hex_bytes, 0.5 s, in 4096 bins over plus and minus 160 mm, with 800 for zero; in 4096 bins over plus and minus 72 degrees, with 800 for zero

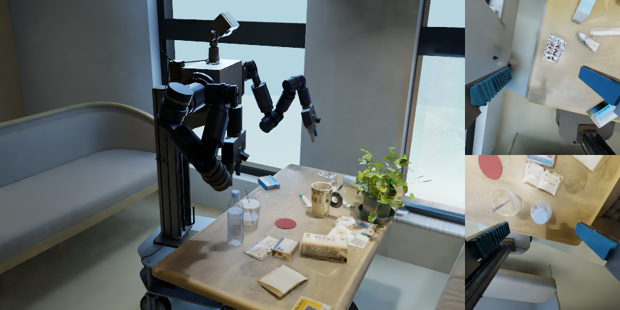R 6 622 1472, 0 100 0, -29 0 -96, 92. L 431 704 2211, 28 96 -8, -29 1 -96, 92. Base. Camera 899, 0 34 94, 100 0 0

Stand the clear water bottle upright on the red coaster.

8008008008008008000D480080080080080080000F830816800
